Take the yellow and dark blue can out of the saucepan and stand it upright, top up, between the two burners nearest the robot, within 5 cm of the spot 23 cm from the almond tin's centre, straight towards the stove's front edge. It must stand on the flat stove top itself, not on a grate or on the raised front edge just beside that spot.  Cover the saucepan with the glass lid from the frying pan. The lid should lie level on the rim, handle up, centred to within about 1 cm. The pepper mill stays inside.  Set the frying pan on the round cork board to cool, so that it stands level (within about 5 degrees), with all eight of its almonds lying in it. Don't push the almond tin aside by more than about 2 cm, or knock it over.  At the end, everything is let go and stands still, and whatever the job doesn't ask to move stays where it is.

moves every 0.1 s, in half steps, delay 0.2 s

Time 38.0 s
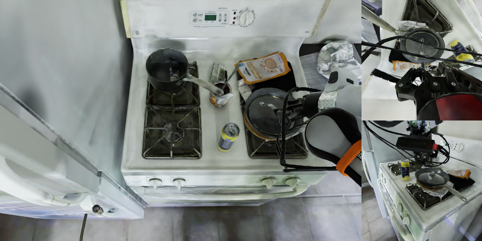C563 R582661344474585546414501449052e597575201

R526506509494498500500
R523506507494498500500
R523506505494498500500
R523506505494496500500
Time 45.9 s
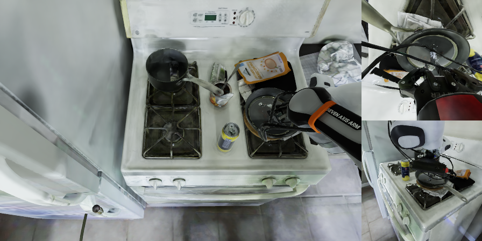C563 R583683354470587540420500440027e589575224

R500500500500502500476
R502500499500500500483
R502500499500500500483
R502500499500500500483
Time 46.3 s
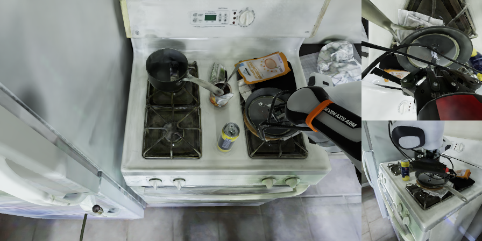C563 R583683354470587540420500440016e588576225

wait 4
R502482499
R501466497
R501448497
R499430498
R498408494
R494390489
R493408485
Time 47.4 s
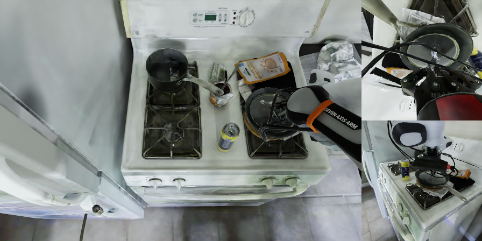C563 R584679356472587541420502441016e589575223

R493434483
R494460481
R495478483
R495482483
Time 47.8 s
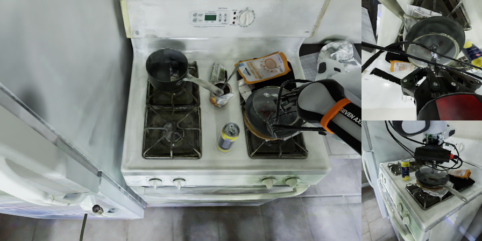C563 R584669356471586542420501440016e592575219

R495484485
R496482487
R497484490
R500490494
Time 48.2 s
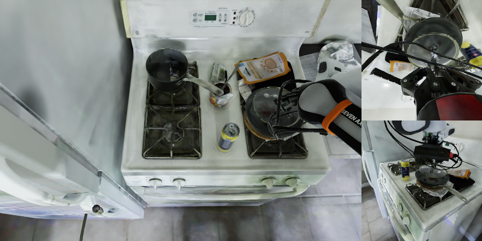C563 R583669355471587540420501440016e593575218

R499496496
hold
R497506499
R497506499
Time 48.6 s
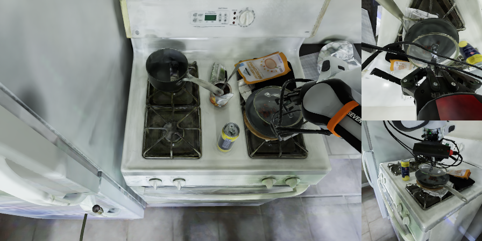C563 R583666354470586540420500440016e593575216

R500506500
R501504502
hold
R501500504
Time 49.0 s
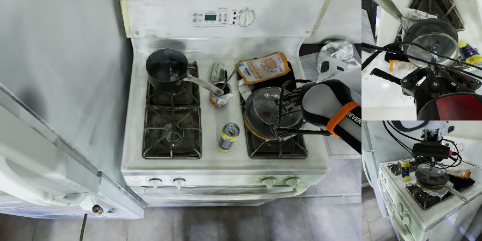C563 R583667353470587540420500440016e593575216

R501500504
R501500504
R483486514
R466472524500504500490
R446460534
R436454542500506500490
R432458545
R431464547497504499490
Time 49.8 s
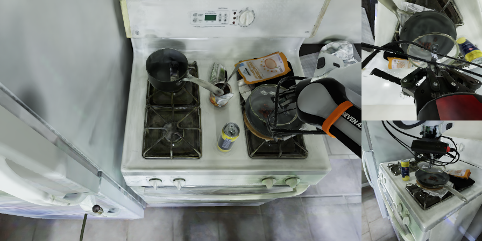C563 R576662356470586541419500442016e592575216

R429472548497504499490
R428478550497506499490
R426484551496506499490
R425488553496506499490
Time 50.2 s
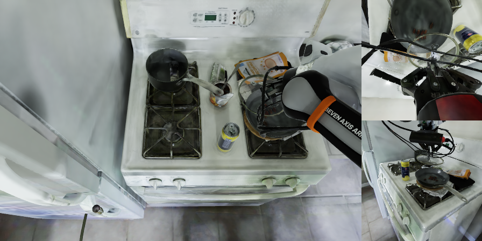C563 R566657361471586543417500444016e589575219

R423494554497506499490
R423498554497506497490
R421502557497506497490
R422504558497506499490
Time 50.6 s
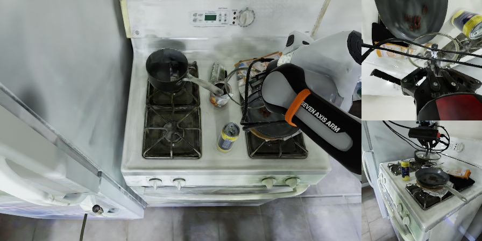C563 R553655368472586543415499447016e583575225

R422504558497506499490
R420504559497506499490
R420504559499506498490
R418504560499506498490
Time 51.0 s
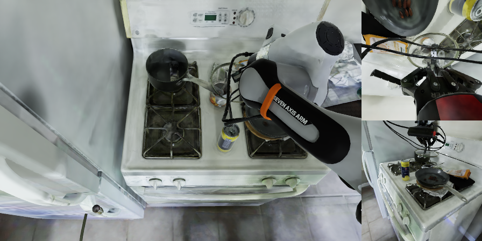C563 R544655373473586543414499449016e578577230

R418506560499506498490
R418506560499506498490
R418506560499506498490
R420506557497506499490
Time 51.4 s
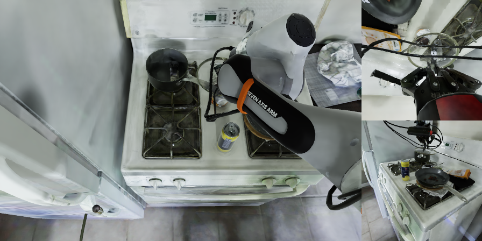C563 R532655379474586544412498452016e572580237

R418506558497506497490
R417506556497506497490
R417506556497506497490
R415506556499506496490
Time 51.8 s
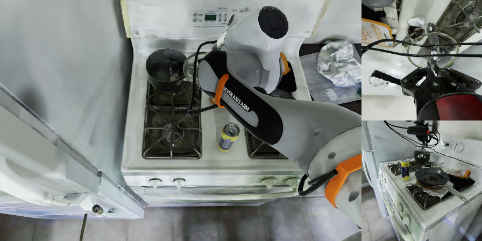C563 R521654386475586545411498455016e566584243

R417508556499504496490
R415510556499504496490
R415516555
R415520555497504497490
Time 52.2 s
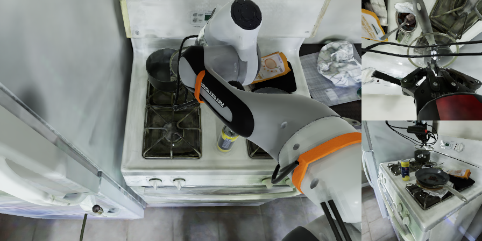C563 R509654392476586546410497457016e559589250

R418524553
R427526548
R436526543
R453520532
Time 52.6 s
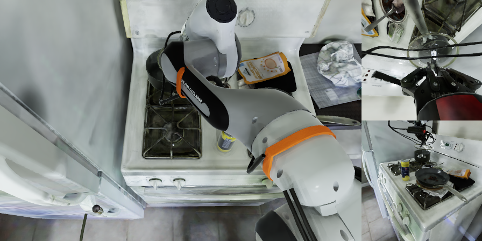C563 R499656398477586545409497459016e554596256

R460518527
R467516521
R470516518
R472516517
